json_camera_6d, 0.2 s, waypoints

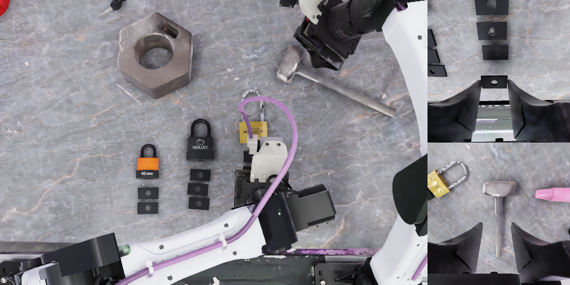R 194 -170 756, -40 3 92, 44 -87 22, 48. L 82 122 799, -1 -17 99, 100 3 1, 41. Camera 851, 0 -15 -99
{"right": {"position": [0.194, -0.170, 0.756], "rotation": [-0.804, -0.490, -0.338, 0.440, -0.871, 0.217], "gripper": 0.048}, "left": {"position": [0.082, 0.122, 0.799], "rotation": [0.030, -0.985, -0.169, 1.000, 0.028, 0.011], "gripper": 0.041}}

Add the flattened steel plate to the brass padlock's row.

{"right": {"position": [0.194, -0.170, 0.756], "rotation": [-0.804, -0.490, -0.337, 0.440, -0.871, 0.218], "gripper": 0.048}, "left": {"position": [0.083, 0.117, 0.816], "rotation": [0.016, -0.983, -0.185, 1.000, 0.012, 0.022], "gripper": 0.031}}
